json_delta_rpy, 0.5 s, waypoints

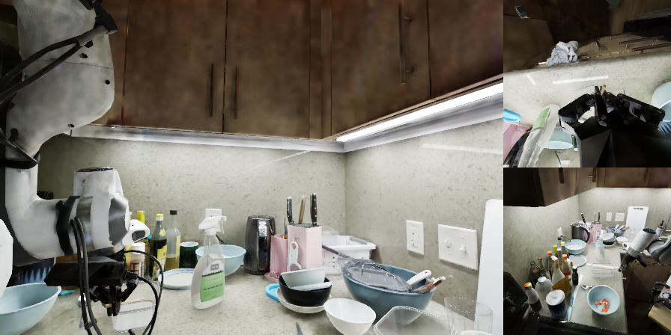R 412 223 83, 29 13 -95, -43 90 0, 8. Camera -29 -295 383, 93 37 7, 37 -93 3

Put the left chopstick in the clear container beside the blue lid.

{"arm": {"position": {"x": 0.6, "y": -1.1, "z": -8.8}, "rotation": {"roll": 0.1, "pitch": -0.1, "yaw": -0.4}, "grip": 0.00}}
